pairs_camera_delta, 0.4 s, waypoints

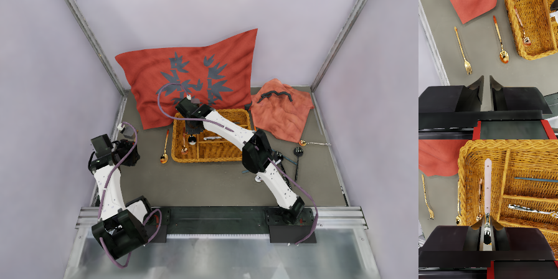R -86 -39 1015, -20 2 98, 98 -3 20, 11. L -323 72 927, 22 -24 95, 96 20 -17, 15. Camera 963, -4 -50 -86

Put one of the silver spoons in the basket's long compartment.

R: position x=-2 y=+28 z=+34 rotation rx=-0.5 ry=+7.3 rz=-1.8 grip=-11 | L: position x=+0 y=+0 z=+0 rotation rx=+0.1 ry=+0.0 rz=+0.0 grip=+1
